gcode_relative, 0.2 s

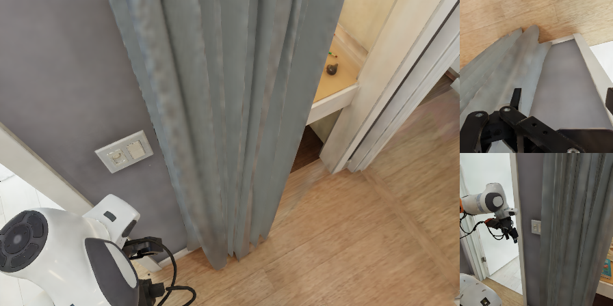R 334 135 1157, 12 -14 -98, 16 98 -12, 88. Camera 138 -7 1857, 44 -17 -88, -35 -94 0

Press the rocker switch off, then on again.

G91 G1 X26.6 Y-6.5 Z16.1 A0.8 B-7.6 C1.2 S87.6
